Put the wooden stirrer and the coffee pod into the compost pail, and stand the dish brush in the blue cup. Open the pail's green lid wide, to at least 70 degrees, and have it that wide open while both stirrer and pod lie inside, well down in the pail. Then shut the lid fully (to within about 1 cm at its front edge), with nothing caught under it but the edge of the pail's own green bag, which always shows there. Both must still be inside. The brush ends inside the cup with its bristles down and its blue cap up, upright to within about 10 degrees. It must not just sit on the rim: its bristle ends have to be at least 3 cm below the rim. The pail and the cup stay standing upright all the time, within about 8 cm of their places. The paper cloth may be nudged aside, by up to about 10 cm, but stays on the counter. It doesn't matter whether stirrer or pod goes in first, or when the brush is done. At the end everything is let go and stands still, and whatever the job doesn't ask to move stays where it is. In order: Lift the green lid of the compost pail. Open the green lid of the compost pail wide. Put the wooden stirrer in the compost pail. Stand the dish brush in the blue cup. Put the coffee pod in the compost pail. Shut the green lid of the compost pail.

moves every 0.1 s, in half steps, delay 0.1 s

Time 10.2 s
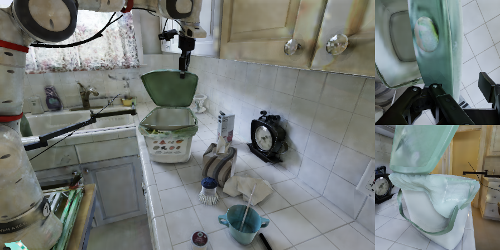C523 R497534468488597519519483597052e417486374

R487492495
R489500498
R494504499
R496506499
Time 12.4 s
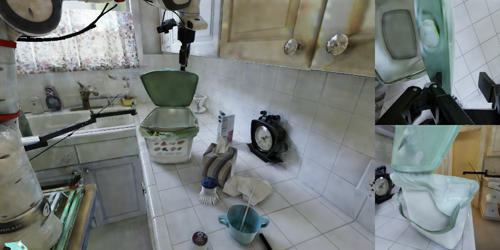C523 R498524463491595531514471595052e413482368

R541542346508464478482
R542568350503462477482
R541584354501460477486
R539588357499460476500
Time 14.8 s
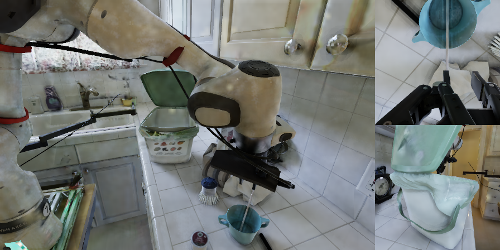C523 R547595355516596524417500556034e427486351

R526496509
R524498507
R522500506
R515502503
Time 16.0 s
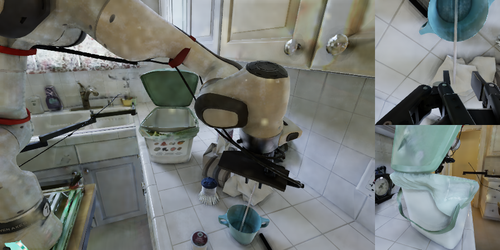C523 R551595356517595526417500555034e431488351

R496496499
R496496499
R496496499
R501518504500504500500
R504540509500506500500
R512568516500510500500
R516594519498512500500
R522598516498512498500
R521590512496512499500
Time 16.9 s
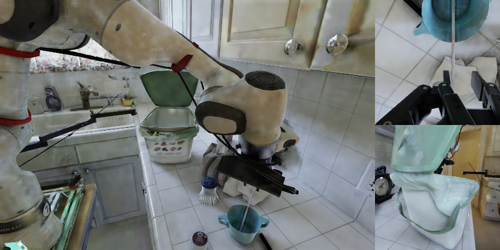C523 R551602359517595527418498557034e433490352

R520572508495510497500
R522556506497508497500
R521536502497506497500
R518524500497506497500
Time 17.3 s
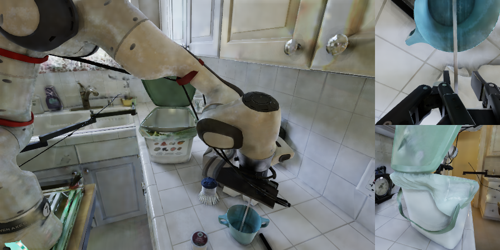C523 R552612361517595526419498559034e437493354

R518514496497504497500
R518510496497504497500
R518510496497504497466
R516512497497504497466
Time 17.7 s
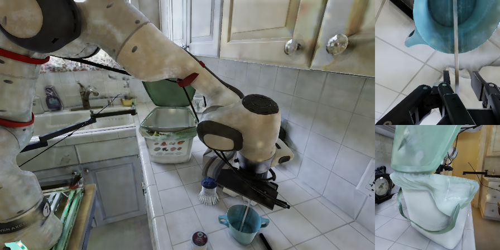C523 R552612361517595525420498559032e438494354

R514512499497504497470
R510510500500504498480
R506506501500504500490
hold
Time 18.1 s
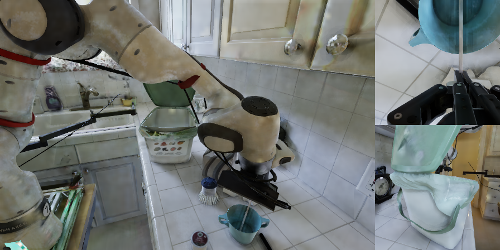C523 R554614361519595524420500560004e439495354

hold
hold
hold
hold
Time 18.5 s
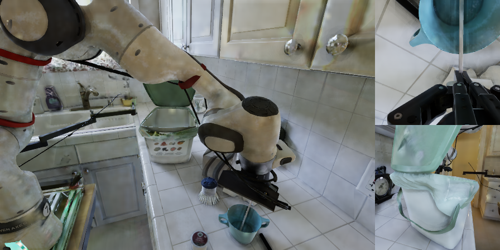C523 R555614361519595524421500561004e439495354

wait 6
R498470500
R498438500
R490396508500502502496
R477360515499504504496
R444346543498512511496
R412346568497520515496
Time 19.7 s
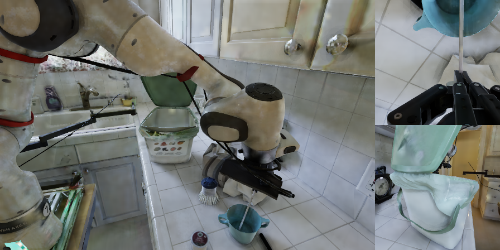C523 R556604363519595524423499563004e436492354

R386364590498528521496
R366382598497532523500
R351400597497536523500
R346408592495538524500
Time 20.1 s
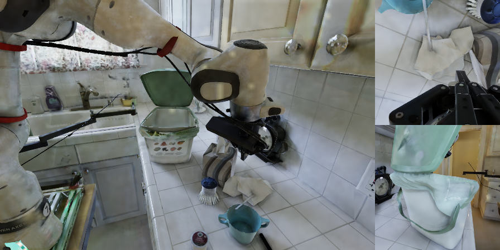C523 R546585378515596522433493574000e424484354

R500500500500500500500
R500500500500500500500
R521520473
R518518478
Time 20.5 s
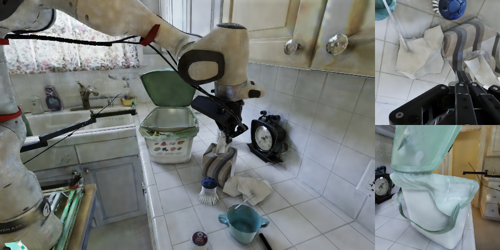C523 R538578386512597521440490579000e416480354

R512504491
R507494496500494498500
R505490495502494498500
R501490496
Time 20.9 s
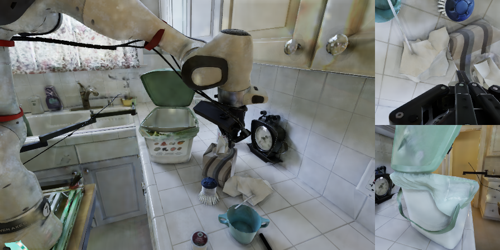C523 R540581385512597520440491579000e419482355

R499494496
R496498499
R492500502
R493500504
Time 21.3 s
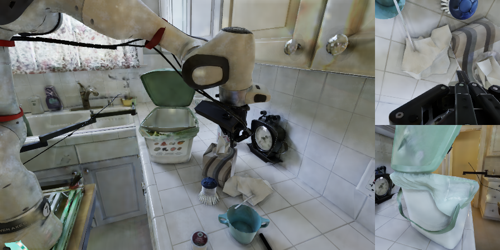C523 R541580384513597521439491578000e419482354

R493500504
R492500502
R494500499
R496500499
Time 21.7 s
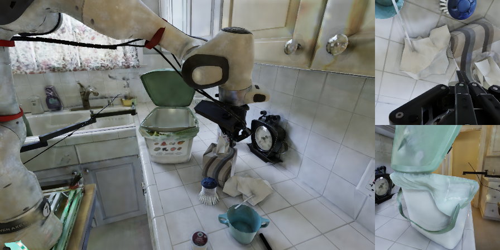C523 R540580385512597521438491578000e419482355

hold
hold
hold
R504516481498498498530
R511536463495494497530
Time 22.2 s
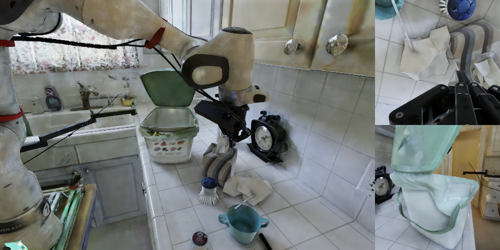C523 R540580384512597521438491578002e419482355

R520568432493488495527
R532594409491484494517
R543612397490484492508
R549618393488482490500
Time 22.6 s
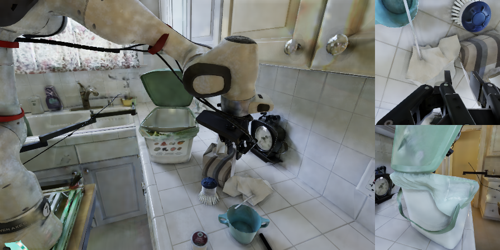C523 R541587376511598519434493575030e421483354

R544602411490484492500
R538584430492486491500
R530552461494492493500
R527526482497496495500
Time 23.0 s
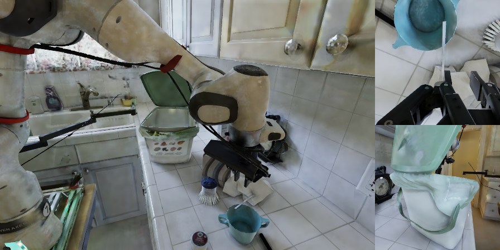C523 R545601362512598515429498570030e429487355

R523510495499498494500
R522504499499498494500
R520504498
R518506498
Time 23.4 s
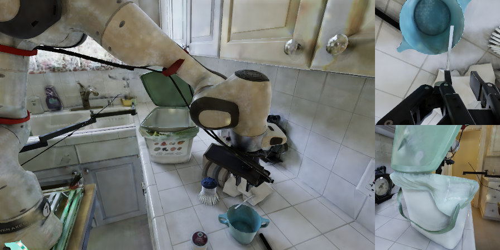C523 R546603361512598515428499569030e430488355

R516506499
R512508497
R507506496
R503502497
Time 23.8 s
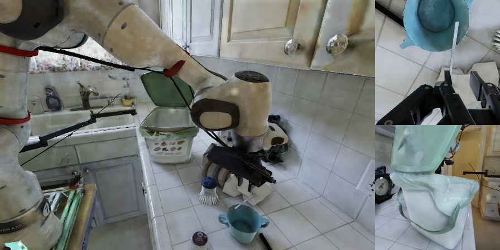C523 R547603361514598514427500569030e431489355

hold
hold
hold
hold
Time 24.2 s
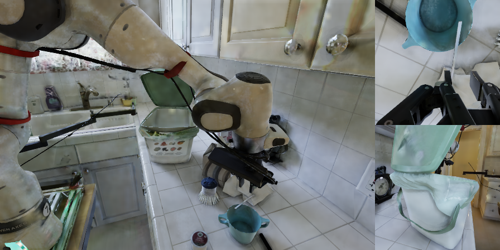C523 R548604361514598514427501569030e432489355

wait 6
R501520504495498505500
R504542509488498513500
R509570514481496518500
R516590519474498524500
R520592518474500522500
R521584514477500519500
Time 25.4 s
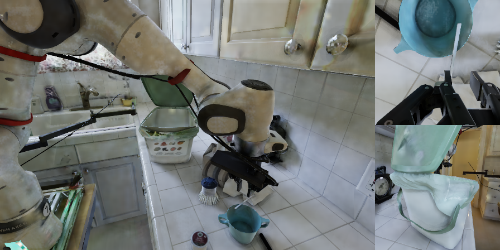C523 R548611363507599509425499566030e436493358

R520566506484502512500
R516552499488504509500
R511530496491504506500
R507514494493504504500
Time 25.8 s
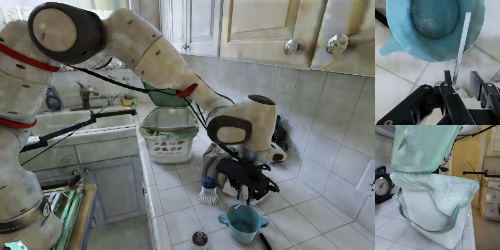C523 R549622365501600503424499565030e443500361

R505504495495504503500
R503498495495504503500
R503498495495504503469
R501500494495504503469
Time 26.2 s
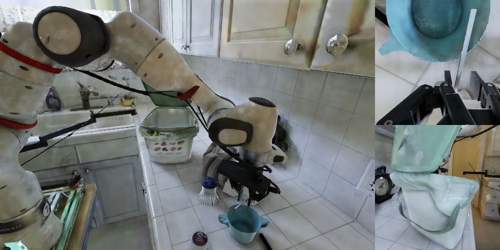C523 R550623365501600502424499565030e444501362

R501502494495504503474
R501504496496504501483
R501504496498502500493
R502504498498500500495
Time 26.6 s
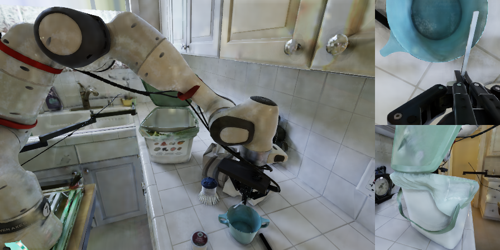C523 R550623364500600501425499567005e444502362

R500502498498500500495
R500504498498500500495
hold
hold
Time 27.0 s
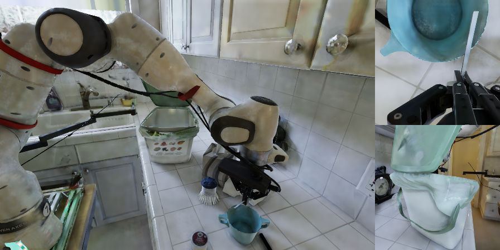C523 R550623364500600500426500567004e444502362

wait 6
R495468495507500494496
R492434490514500487496
R481388486523500481496
R468348486531500475496
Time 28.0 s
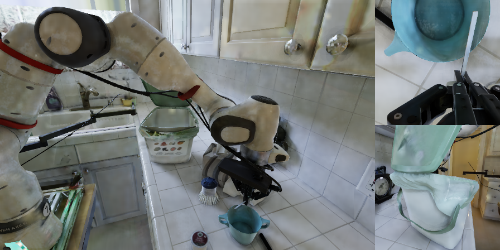C523 R551621363502600500426501568004e443501362

R418344509532506479496
R369354530528512486496
R327382559521518493496
R302406579516526501496
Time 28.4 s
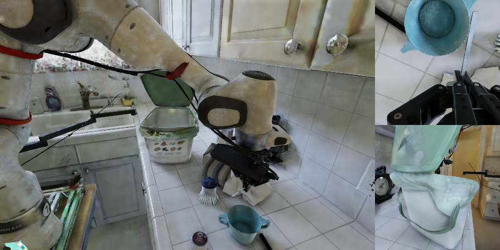C523 R545603361509599510430499571004e431489355

R297416594509530504496
R300418600508532507496
R315410611506536507496
R325404617506538509496
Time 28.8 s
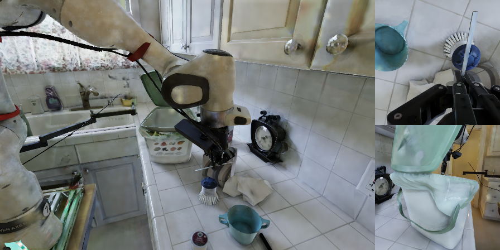C523 R524593371506599511440495580004e412479350

R341400626504540511496
R357400633503540512496
R379406640501542512496
R394412647499544513496
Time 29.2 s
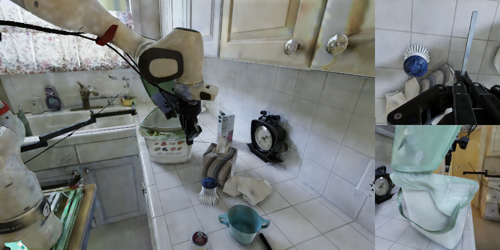C523 R502579393501599512461490592004e395474345

R415424657497546515496
R431432666495546515496
R445450675496546517496
R455470683496546517496
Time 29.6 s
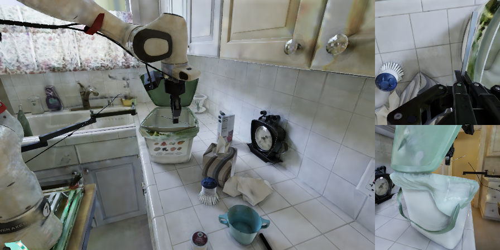C523 R489569416497599510484490598004e392474347

R467488662497540517496
R473500641497534517496
R483500592501522512496
R489494555502512510496
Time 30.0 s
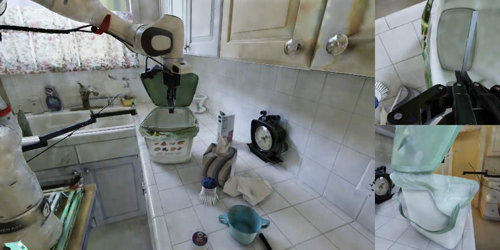C523 R484568438494600507505493600004e399475355

R490486529504506507496
R487480517505502505496
R484478514505500505496
R484480512505500505496
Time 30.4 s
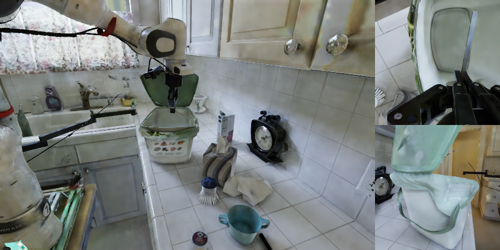C523 R485569442492599507509494599004e402477358

R486484509
R489488506
R490494502
R493496497
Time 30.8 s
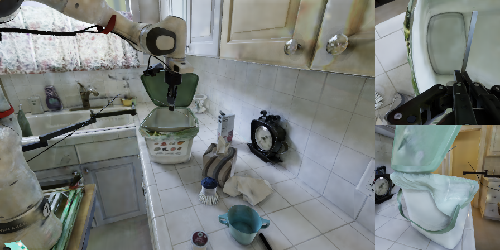C523 R484567443490599509510492599004e402477358

R497498495
R499500494
R499500494
R499502496
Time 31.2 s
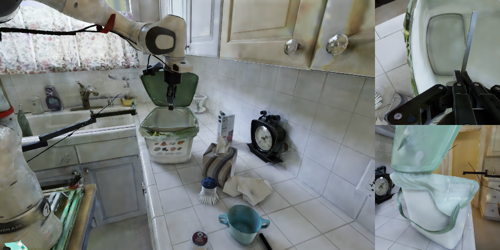C523 R483566444490599509509492599004e402476358

R497504497
R497504497
R497504497
hold
hold
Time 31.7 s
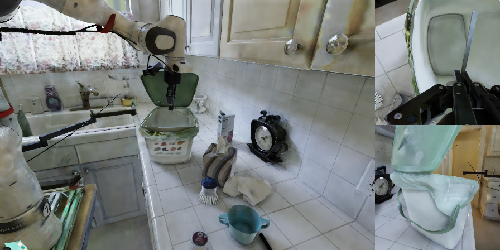C523 R483567443490599509509492599004e402476358

hold
hold
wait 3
R504532507
R503562514
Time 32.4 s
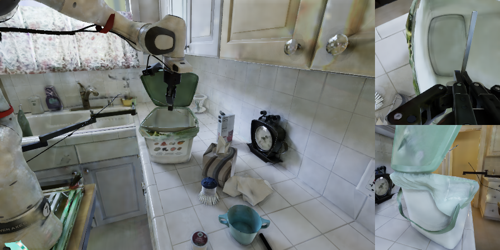C523 R483567443490599509509492599004e401476358

R505606523
R505640532
R508660537
R508670539
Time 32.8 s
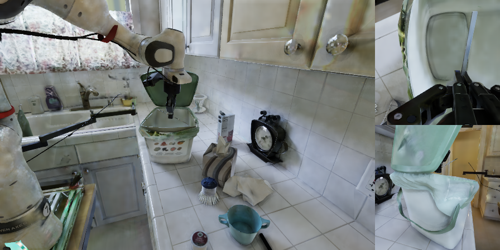C523 R482580444490599509509492599004e404478360

R509668541500498500496
R507666543
R507644541
R506624538
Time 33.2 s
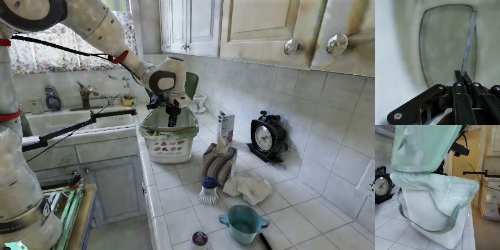C523 R483604448490599509509492599004e413482368

R505598534
R507578531
R506550527
R507530523
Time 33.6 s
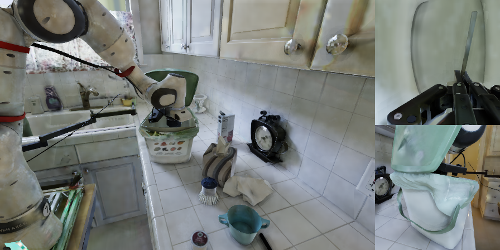C523 R483618450490599509509492599004e419487373

R507514523500498498521
R507508521500498498521
R507506521500498498519
R506508519500498500509
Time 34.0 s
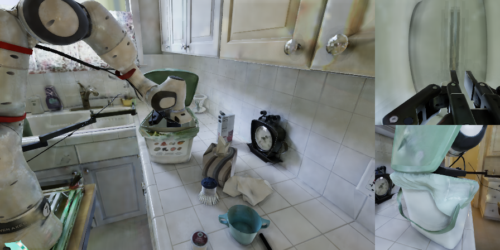C523 R483620451490599509509492599016e420488374

R508508517
R508510510
R507508505
R504504499
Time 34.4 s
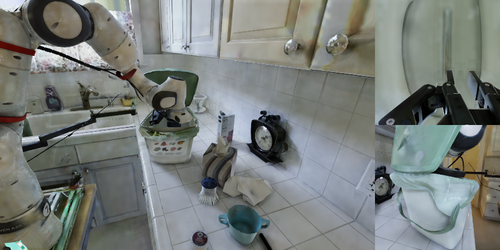C523 R483620453490599510508491599025e421489375

R502500498
R499496496
R497496497
R497496497
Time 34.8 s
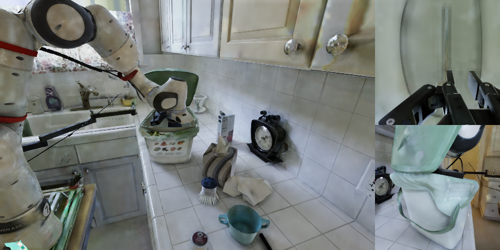C523 R484621453490599509508491599025e421489376

R495496497
R495496497
R495496497
R497496497
R497496497
R497496497
R498496498
R498496498
R500496498
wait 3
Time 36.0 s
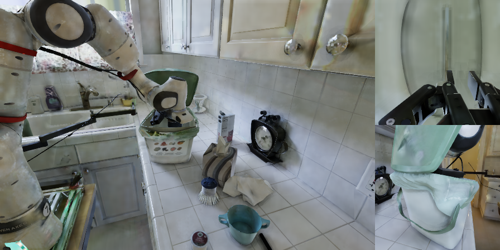C523 R484621453490599509508492599025e421489376

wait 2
R498472492
R497444486
R497396478
R498358470
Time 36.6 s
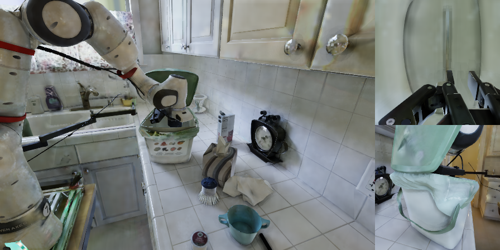C523 R484617453490599509508492599025e419488374

R496334464
R498324460
R499324457
R503330454500500498500
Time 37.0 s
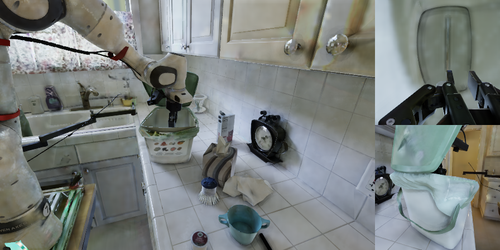C523 R483593448490599509508492599025e410481366

R525364427500492490500
R546396400501486484500
R568452369499478478540
R580496346498474472540
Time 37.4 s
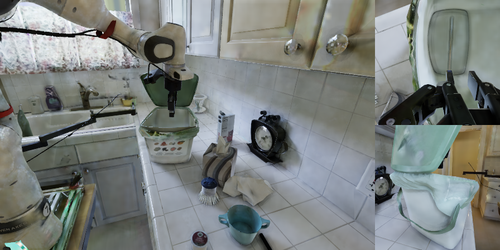C523 R486571439493599511503489599027e401476356

R580540340496472470540
R579564344497472466540
R575582353497472466536
R570590358495472466527
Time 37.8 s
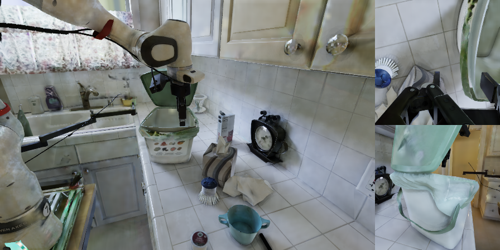C523 R498574417503599511489489599061e396475350

R567594363495472466518
R567596365493472467509
R566596369493474467500
R569596373491474469500
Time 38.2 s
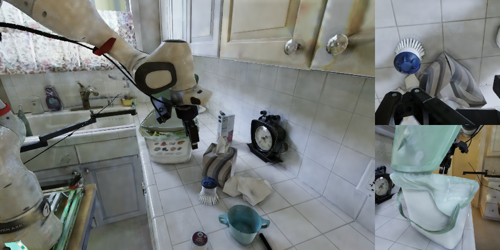C523 R507587396516598512475492597084e397475347

R562584397492478473500
R554572419493480477500
R539548455497488484500
R528528480497492488500
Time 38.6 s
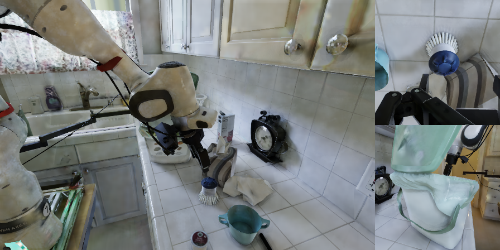C523 R514599380525596512465498594084e402475347

R521514493498496492500
R518506498498498492500
R516504499499498494500
R516506499499498494500
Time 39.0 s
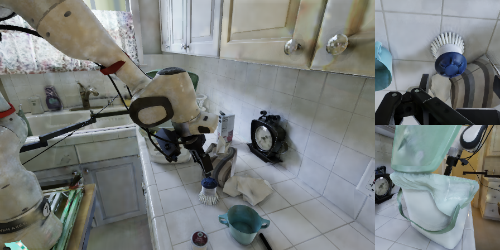C523 R515601379526596512463498593084e404476348

R512506499
R508508498
R504506501
hold
